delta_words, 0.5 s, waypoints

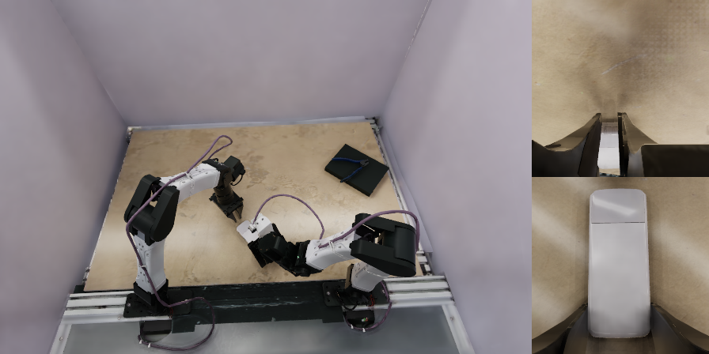R -29 926 345, -54 60 59, 74 0 67, 54. L -124 920 454, 4 100 -3, 75 -1 66, 19. Camera 945, -1 83 56, 100 2 0

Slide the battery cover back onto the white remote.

R right 8 up 1 near 5 tipnear 1 tipright 1 open 33 L left 13 up 52 away 12 tipaway 0 open 31
